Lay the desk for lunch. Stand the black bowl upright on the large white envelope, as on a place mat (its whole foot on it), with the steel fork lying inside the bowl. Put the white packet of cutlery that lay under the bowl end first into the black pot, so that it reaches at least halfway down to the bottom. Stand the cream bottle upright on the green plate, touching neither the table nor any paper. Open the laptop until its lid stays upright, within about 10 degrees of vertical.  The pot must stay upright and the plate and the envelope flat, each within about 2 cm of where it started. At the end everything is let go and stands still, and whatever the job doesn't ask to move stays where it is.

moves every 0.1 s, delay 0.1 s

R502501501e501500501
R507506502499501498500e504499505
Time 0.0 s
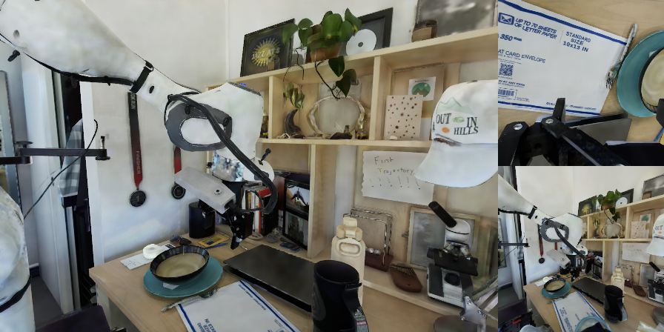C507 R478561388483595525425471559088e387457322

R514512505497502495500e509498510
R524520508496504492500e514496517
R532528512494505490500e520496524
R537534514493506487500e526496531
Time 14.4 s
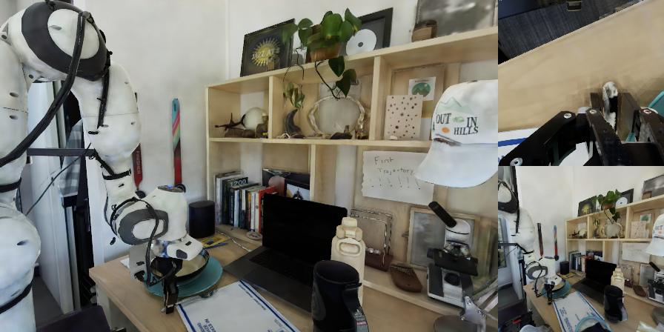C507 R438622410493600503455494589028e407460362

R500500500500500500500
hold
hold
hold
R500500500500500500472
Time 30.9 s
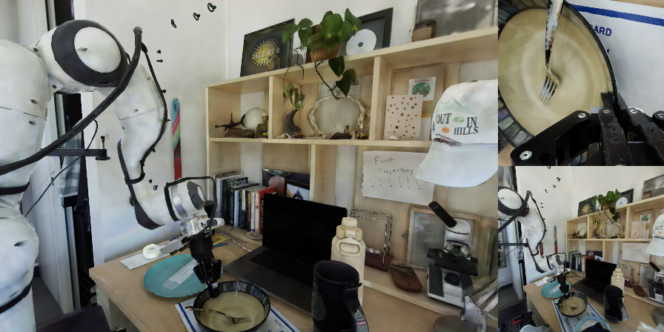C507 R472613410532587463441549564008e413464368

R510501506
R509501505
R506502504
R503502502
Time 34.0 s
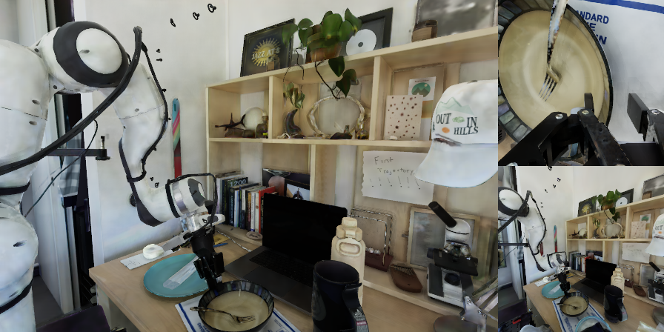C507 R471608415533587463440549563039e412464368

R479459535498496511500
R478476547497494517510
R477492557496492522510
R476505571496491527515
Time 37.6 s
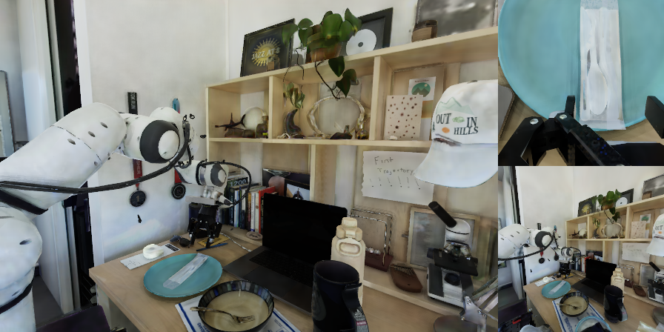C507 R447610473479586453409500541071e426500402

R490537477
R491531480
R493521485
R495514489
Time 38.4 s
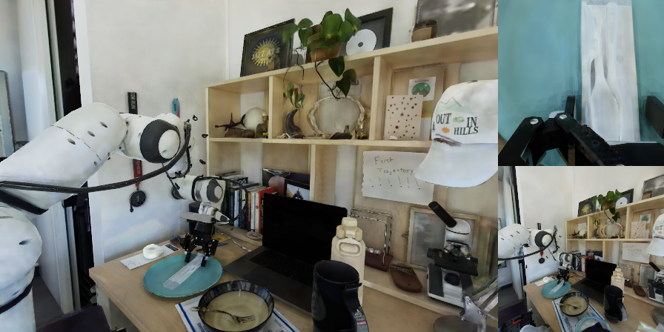C507 R444622466479585452409500541071e426499401

R499500496502501499460
R499500496501501500460
R499501497501501500460
R498502499500501500460
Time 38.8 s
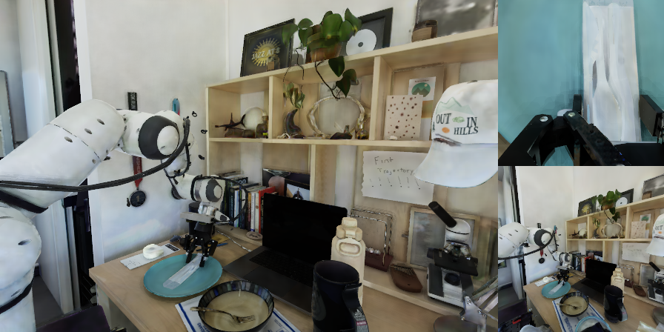C507 R444621466479586454409500541052e426497400

R498503500500500500460
R498503501500500500460
R498503501500500500460
R498503501
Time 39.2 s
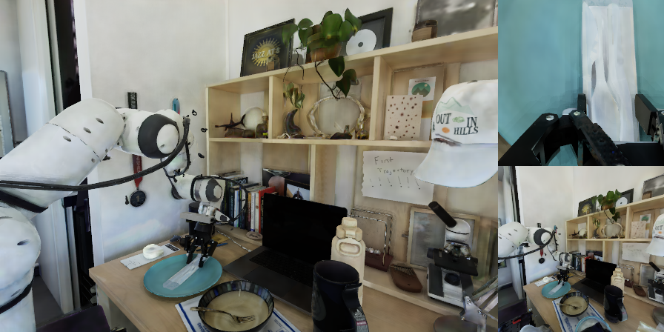C507 R444621465479587455409500541052e426496399

R498503501
R498503501
R498503501
R498491501
R498480501
R503458498
R508437495
R520420486502510492490
R529411479505520486490
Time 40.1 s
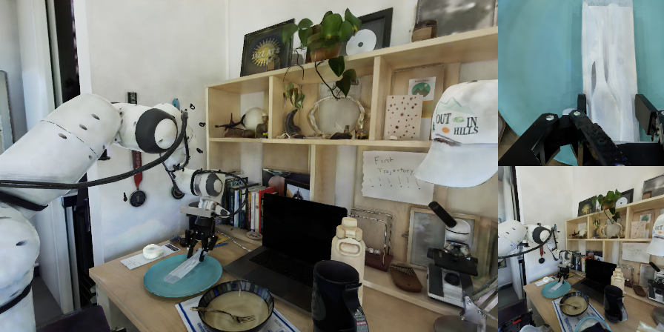C507 R446613466480588456409501542052e425492396

R538411469507527481490
R544414463509530478490
R546420460510531476490
R546424459510531476490
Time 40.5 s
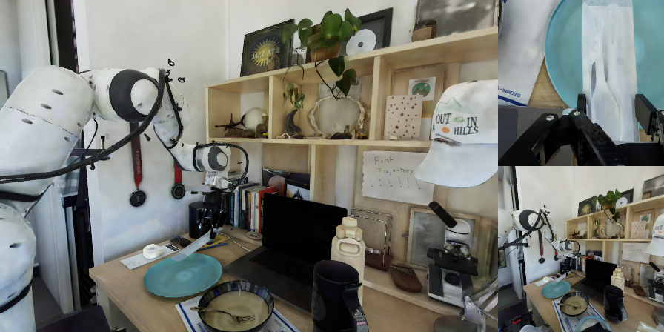C507 R461586459489594469427514567052e419474381

R548429458510531475490
R552433458510531474490
R558439457509529475490
R561443456509528476490
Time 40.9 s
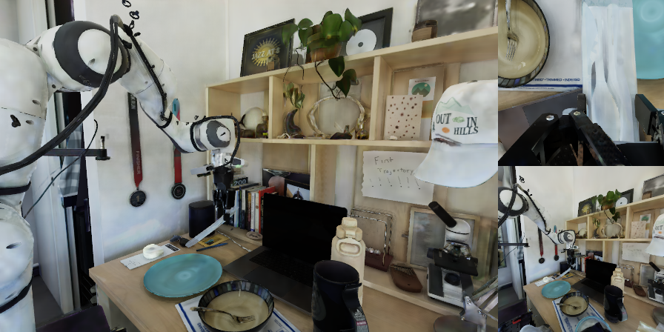C507 R478566447505598481458519589052e411463365

R566449455508527477490
R569453455508526478490
R572459455507525479490
R574463455507524479490
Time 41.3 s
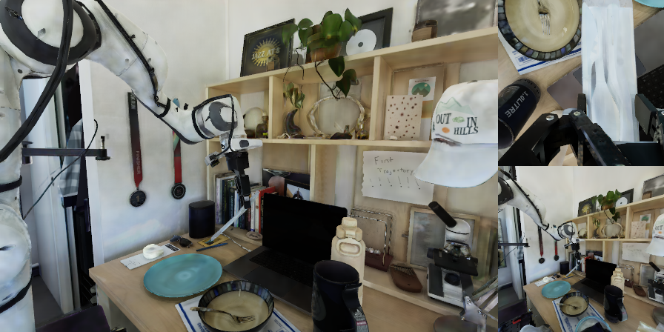C507 R499553433522597486489516598052e407459355

R573467456507523480490
R572469458507522481490
R565472463506520483490
R559473467504518484490
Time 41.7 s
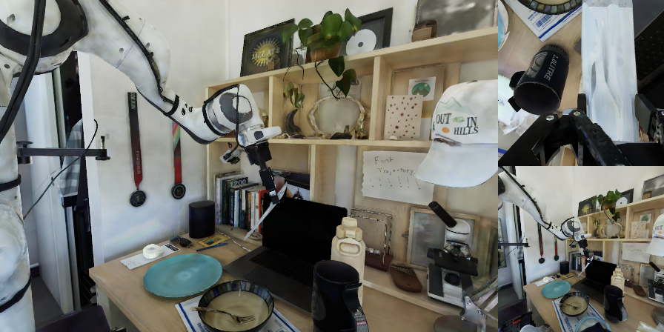C507 R520545420536592488515507599052e408458351

R549475475503515487490
R542477482502512489490
R533480490501508491490
R528483495500506493490
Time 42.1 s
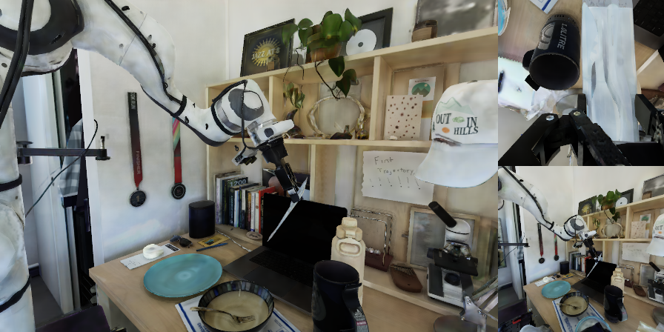C507 R531541412544589486529500596052e409458350

R521487499499503495490
R518489501498502496490
R516490502498501497490
R516490503498501497490
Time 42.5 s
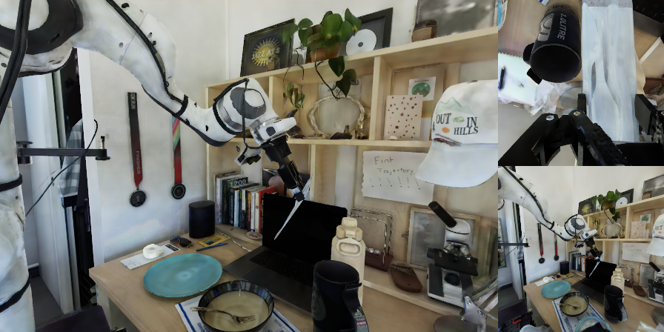C507 R532540411545588486531499595052e409458350

R515490503498501498490
R515491503498501498490
R514492502
R510494501
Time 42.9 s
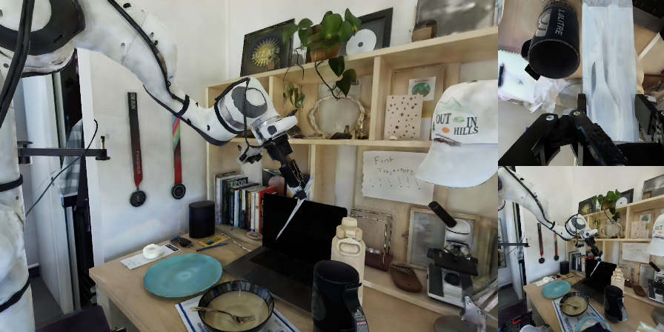C507 R535539411547587486531498595052e410458350

R505497501
R500498500
R497499500
R496499499
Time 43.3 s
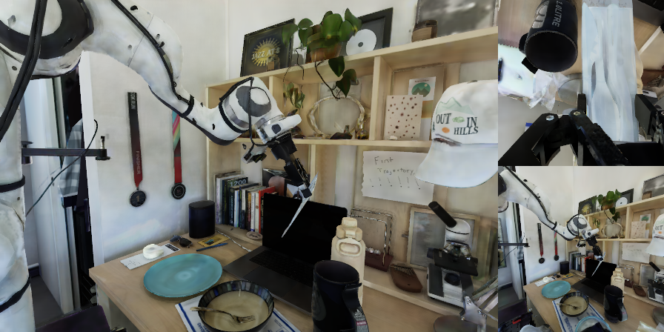C507 R537538412547587484532500595052e411459352

R497499499
R498499498
R498499498
R498499499
R498499499
R497499500
R498499499
R498499499
R498500499
R498500499
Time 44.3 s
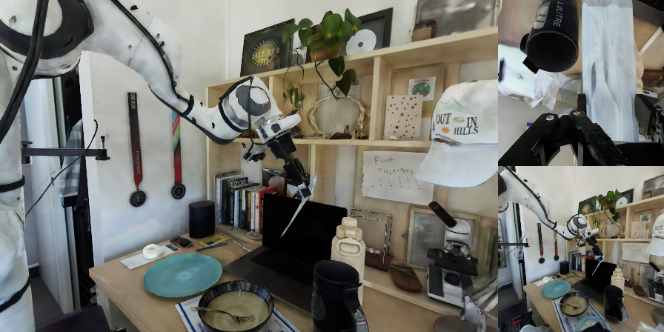C507 R537538412547587484532500595052e411459352

R498501499
R498501499
R498502499
R503500490499499497490
R509497482498499495490
R518494467497499490490
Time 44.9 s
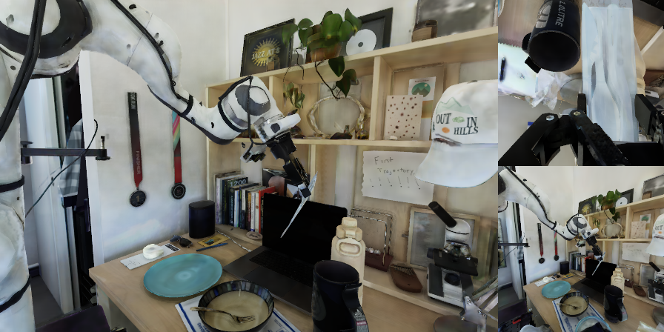C507 R537538409548586482532501595052e411459351

R526492457497499487490
R529491451497498485490
R530492449497498485490
R526493455498498486490
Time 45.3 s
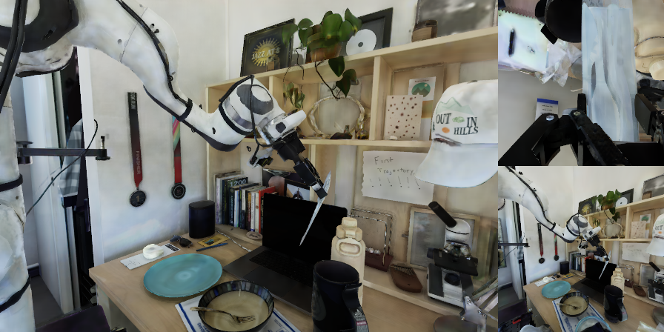C507 R546535395559577478533502594052e409458347

R522495462498498488490
R516501475499498491490
R512507484500498493490
R508514493501497495490
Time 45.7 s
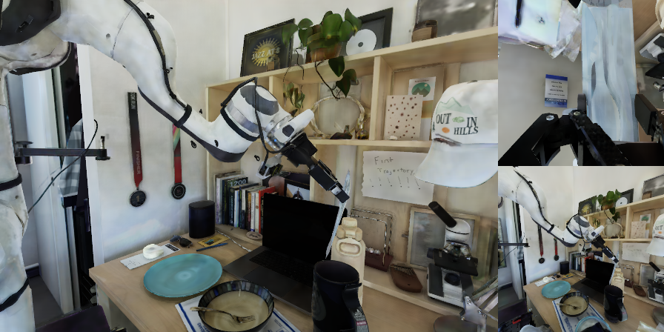C507 R551534383567570475533502594052e409457344

R505520498501497497490
R504524502501498498490
R505526504
R506532505
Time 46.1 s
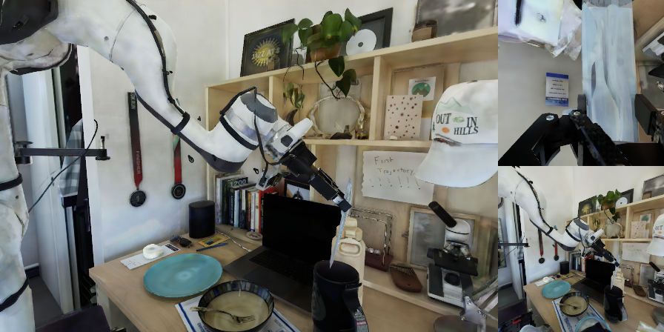C507 R551538382569568475533501595052e409457344

R507538506
R508549505
R508557505
R508562505
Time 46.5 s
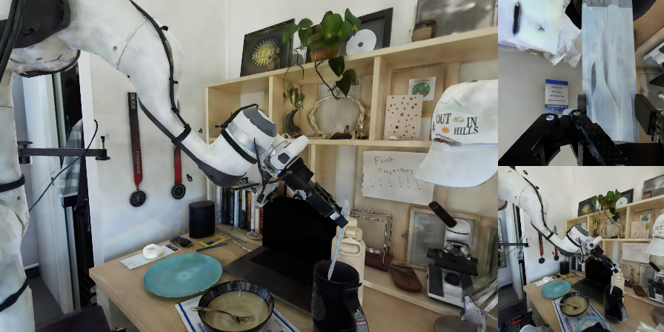C507 R550550382569568475532501595052e413459347

R508563506
R508557506502498501490
R508549506502498501490
R509537505
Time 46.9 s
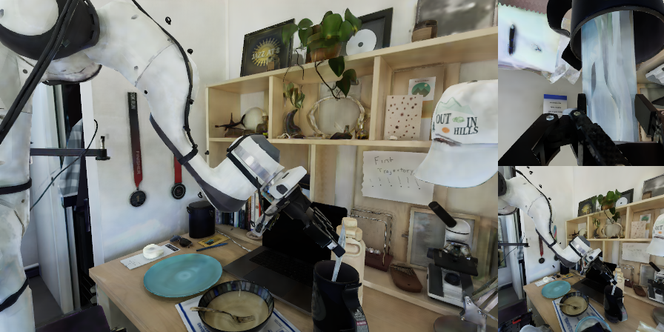C507 R549567383569568475532502595052e419461351

R510526505
R510515505
R511508506
R511505506
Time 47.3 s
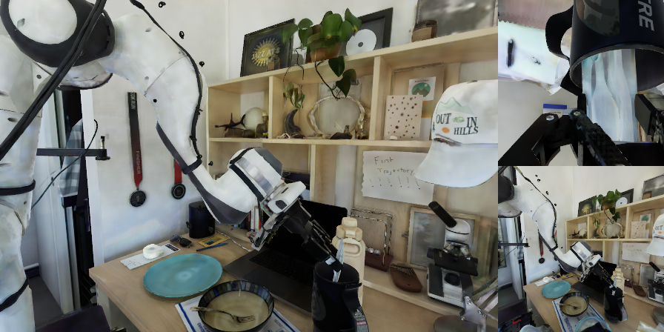C507 R549573383569568475532502595052e422463353

R511505505
R510505505
R510506505
R509505504
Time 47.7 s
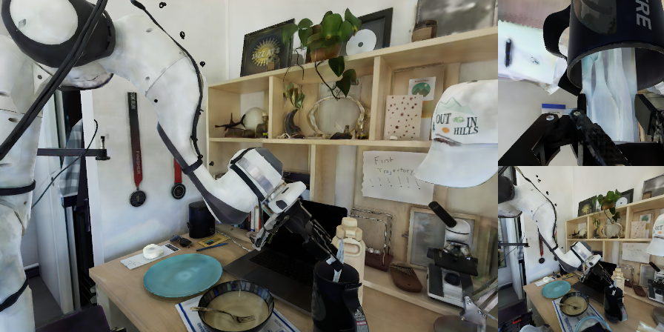C507 R550573384569568476532501595052e423463354

R507504502
R505503502
R502501501
hold
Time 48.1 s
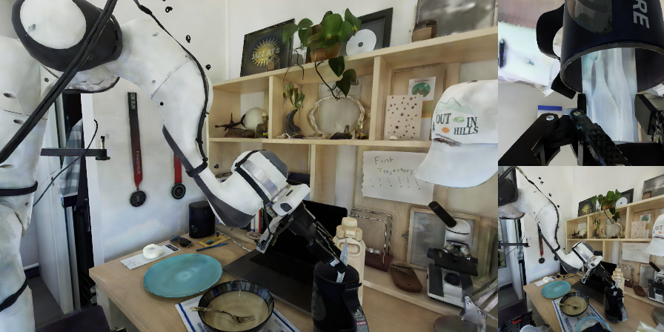C507 R552574384569569477531500595052e425464355

R498498500
R498498500
R498498500
R498498500
R498498500
R498498500
R498498500
R498498500
R498498499
R498499499
R498499498
R498500498
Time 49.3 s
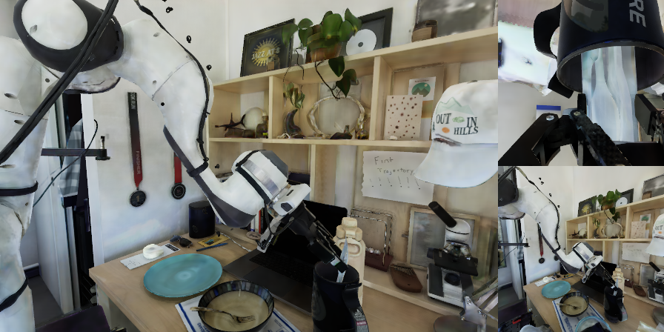C507 R552574385569568478531500595052e425464355

R498501498
R498501499
R498501499
R498500499
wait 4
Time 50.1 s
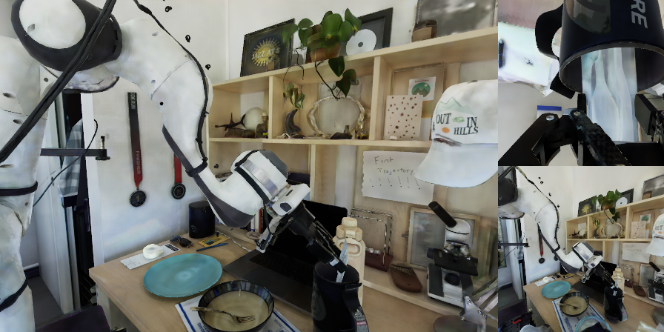C507 R552574384569569478531500595052e425464354

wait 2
R500500500500500500517
R500500500500500500517
R500500500500500500517
R500500500500500500511
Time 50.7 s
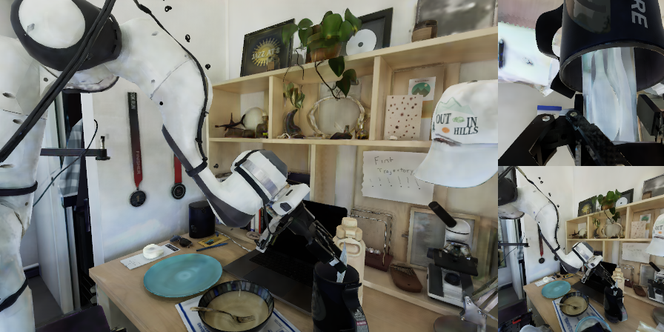C507 R552574384569569478531500595061e424464354

hold
hold
hold
hold
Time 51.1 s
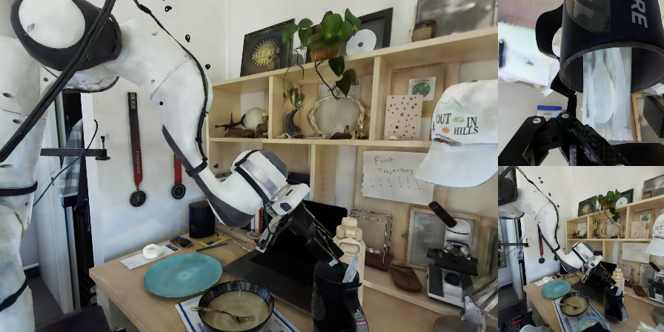C507 R552574384569569478531500595068e424464354

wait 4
R494491502
R488481504
R478466507
R469455509
R468451511
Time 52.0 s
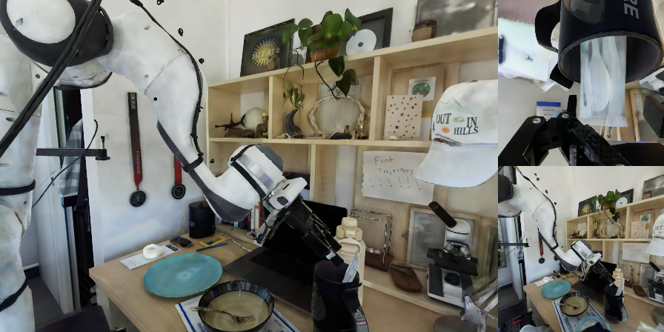C507 R549567386570568478530499595068e419462351

R468451512
R480460513498492506506
R491470514497483510506
R505478516497476513512
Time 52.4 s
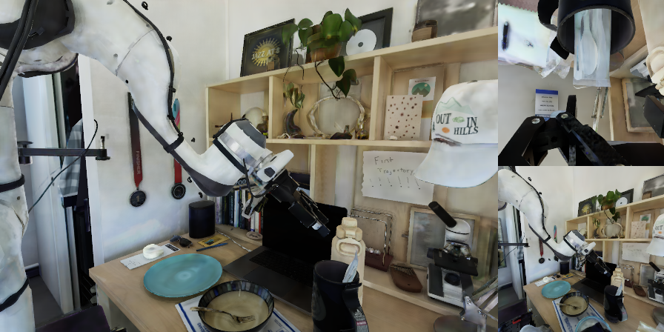C507 R542552390570569481525502597074e410458346

R510487514498478511507
R518489515499477511506
R519491515499480508500
R525491520499478509507
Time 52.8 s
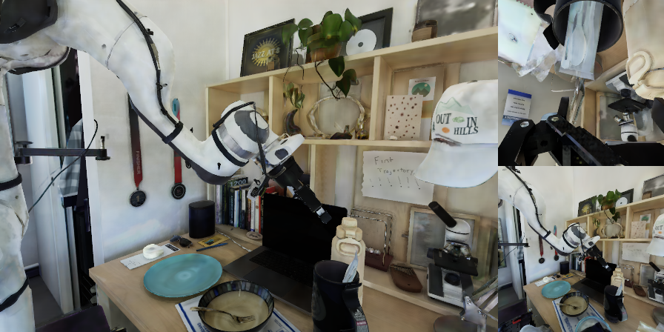C507 R543548394563577494503506600081e409457344

R527494520499480507507
R533496522498478508505
R533499521498480507500
R535502522498477508500
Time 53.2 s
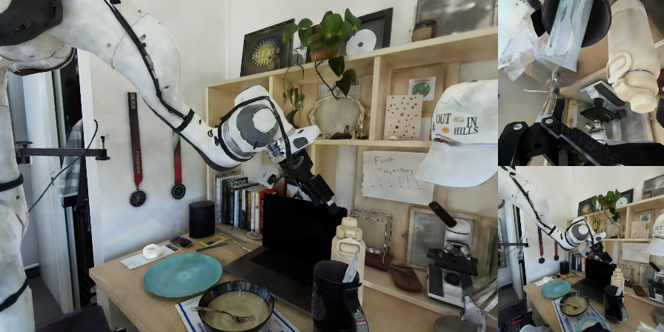C507 R547545398556583505482506598088e411458346

R531504519498481507500
R532506522497475510500
R534508524497471512500
R538510528497467514500
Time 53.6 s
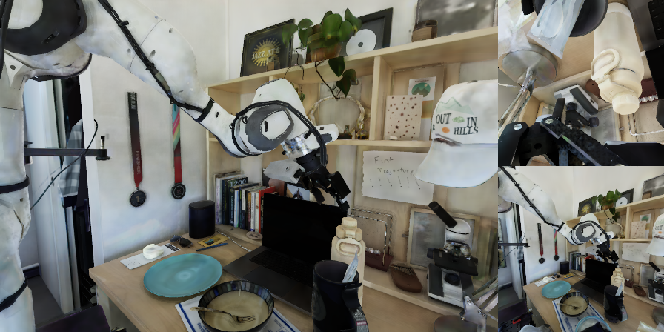C507 R552546402545588515459506591088e418461349

R540510527498469512500
R540512527498472510500
R534512523499479508500
R529511521500485506500
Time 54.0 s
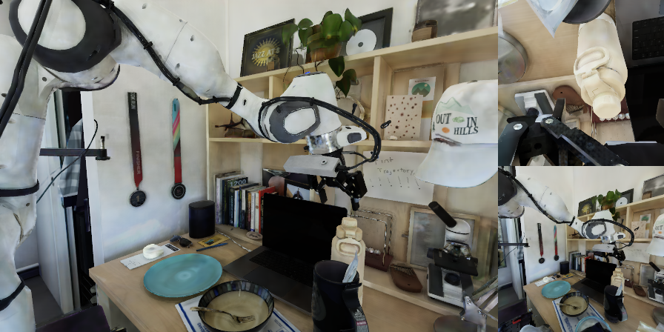C507 R558547407528594521434503575088e427465353

R523508516501491503500
R518505513502494502500
R513504510502497501500
R511503509503498501500
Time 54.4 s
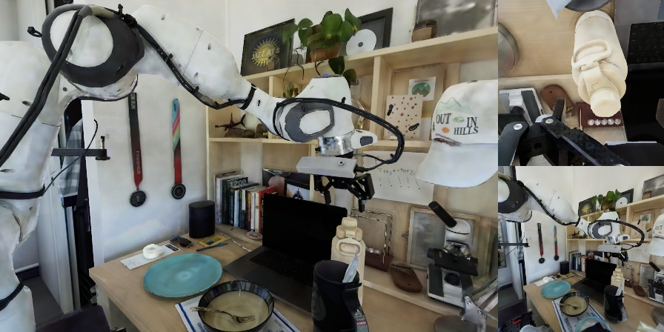C507 R561549409524594522429502571088e433469355

R510503508503498501500
R509503507503498501500
R509504505
R507503504
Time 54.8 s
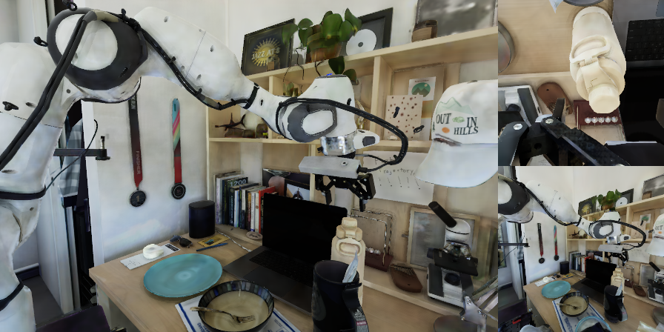C507 R562549410523594524428500570088e434470356

R504502503
R501500502
hold
R498498499
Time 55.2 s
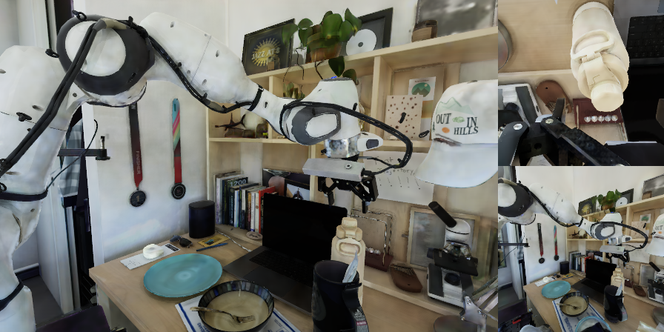C507 R564550412523594525428499569088e436471356

R498499499
R498499499
R498499499
R498499499
R498499499
R498499499
R498499499
R498499499
R498499499
R498499499
R498500499
R498500499
R498501499
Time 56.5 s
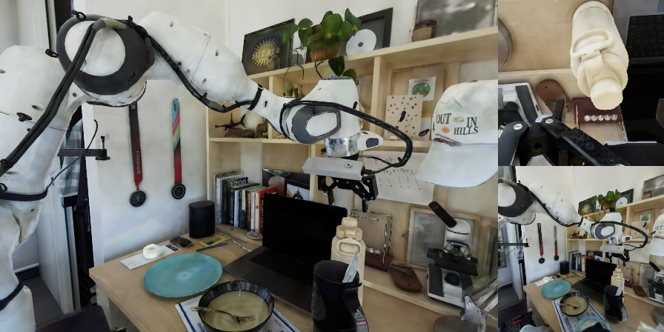C507 R564549412523594525428499569088e436471356

R498501499
R498501499
hold
hold
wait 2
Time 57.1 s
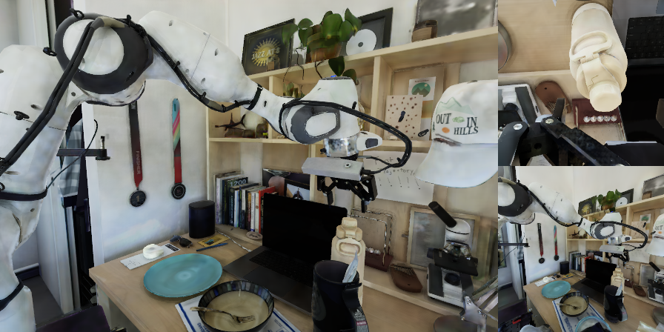C507 R563549411523594525428499569088e436471356

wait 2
R503509502
R505518504
R509531508
R514541512
R517545515
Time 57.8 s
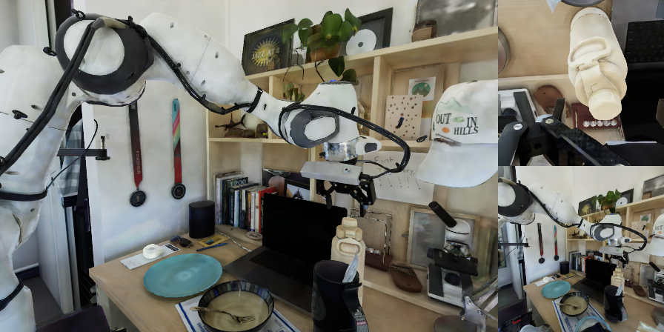C507 R563555411522595524428498570088e437472357

R518545516
R518536514
R517527513
R516518511
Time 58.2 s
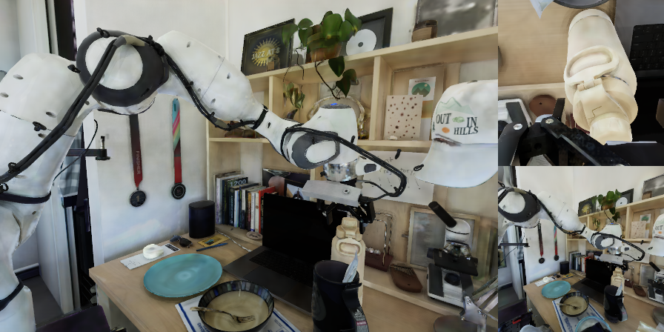C507 R564567414521595524429498570088e441475359

R515513511
R514508510
R514505509
R513504509
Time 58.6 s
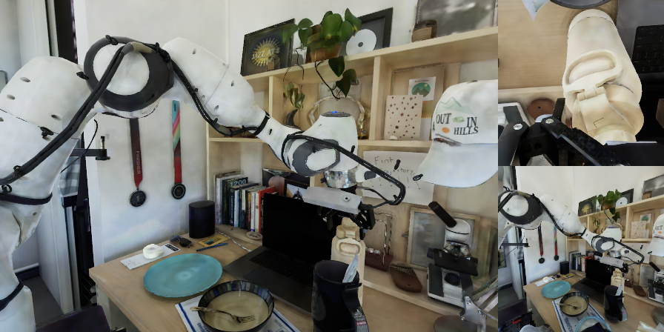C507 R565569414521595524429498570088e442477360

R513503509
R513503508500500497460
R513503508500500498460
R511504507500500498460
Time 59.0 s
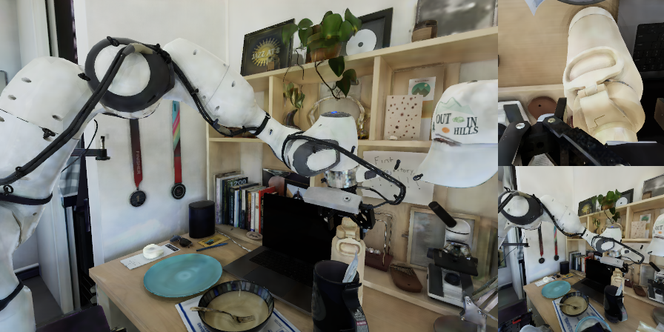C507 R566569415522594524428499570076e442477360

R508504505500500499460
R505503502500500499460
R502503500500500500460
R501503498500500500460
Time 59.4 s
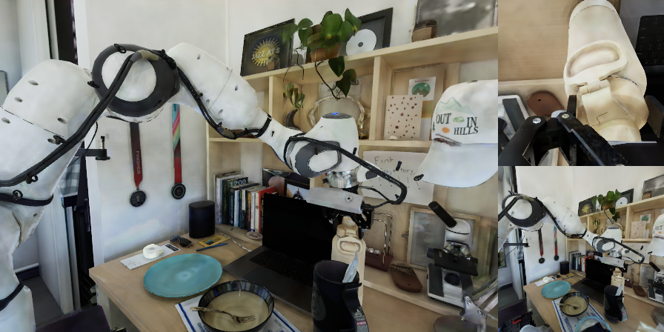C507 R568569417523594525428499570068e444479361

R500504498
R500504497
R500504497
R500504497
R500493497
R500482497
R499463497
R498444498
R493433501
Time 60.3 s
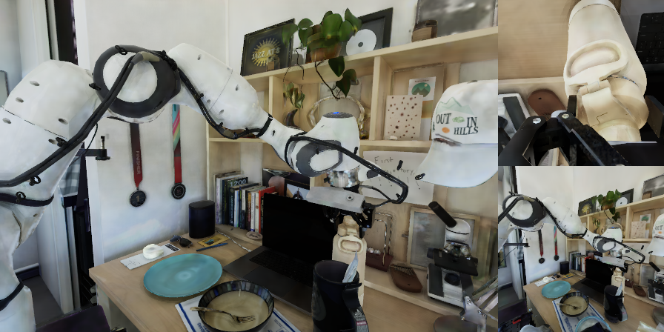C507 R569566417523594525428499570068e443478361

R486428502
R476440505
R468454506
R454469508497502501490
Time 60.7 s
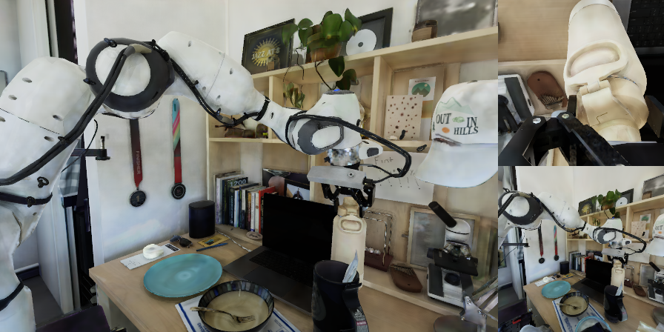C507 R568552421524593527427499568068e440476360

R442479509497502501490
R423484510497503501490
R411483511498503500490
R400482510499503499490
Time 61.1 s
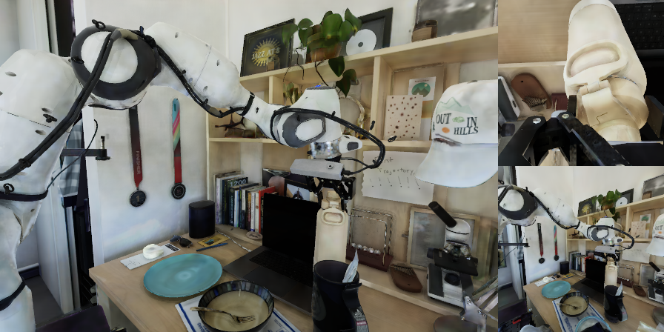C507 R553552429522594525427498568068e432470360

R394481508
R391481505
R391483503
R392484502499502498490
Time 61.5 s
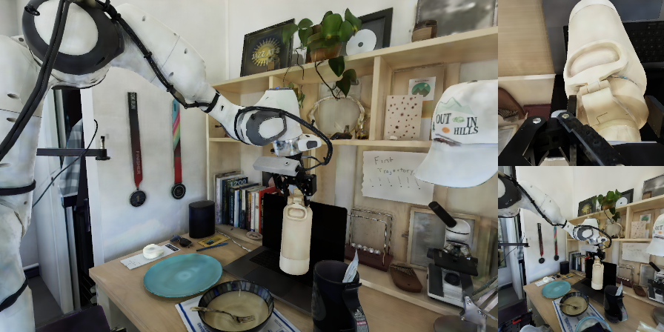C507 R527551436521595525427498569068e416462355

R394485502499502497490
R397485503500502497490
R399486503500502496490
R402486503500502496490
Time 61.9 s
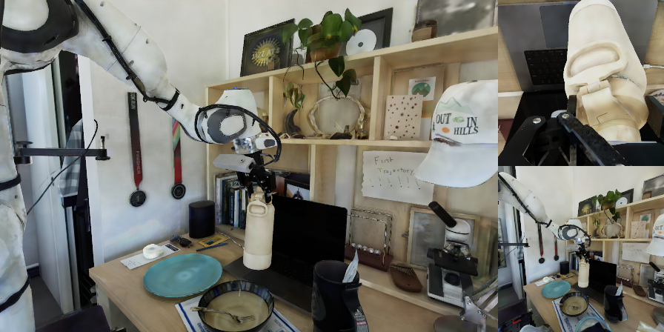C507 R498551443519595525427497568068e401457348

R404487502500502496490
R406487502500503495490
R409488501500503495490
R418489500500503495490
